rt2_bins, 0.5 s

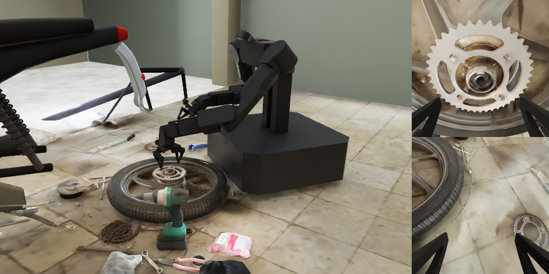R 311 -335 243, 78 4 -62, 18 -97 17, 84. L 499 63 164, -1 4 -100, -94 -34 0, 99. Camera 917 1678 908, -33 -88 -34, -94 35 0

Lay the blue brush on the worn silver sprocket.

0 96 104 114 131 148 127 42 123 143 144 129 127 127 1
